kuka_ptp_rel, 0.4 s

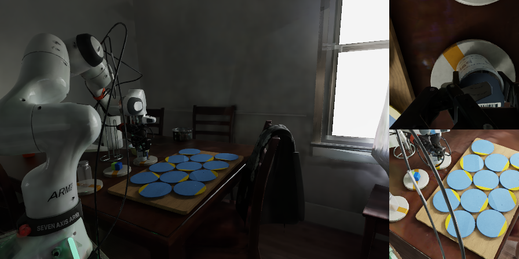R joints 63 43 -27 -93 24 131 21, 524 444 53, -1 0 -100, -10 99 0, 52. Camera -123 -622 437, 69 69 -21, 70 -71 -4

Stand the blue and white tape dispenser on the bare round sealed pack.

PTP_REL {A1 0.01, A2 0.01, A3 0.02, A4 -0.01, A5 -0.03, A6 -0.04, A7 0.07}
GRIP(80.2)
